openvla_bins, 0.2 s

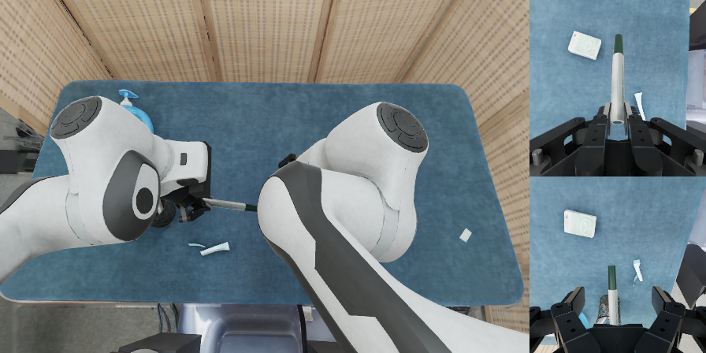R 23 53 605, -39 33 86, -2 93 -36, 74. L -128 52 637, 29 38 88, 5 91 -41, 14. Camera 832, 1 -37 -93

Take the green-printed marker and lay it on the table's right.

119 130 136 128 127 129 222 130 128 128 129 128 130 0
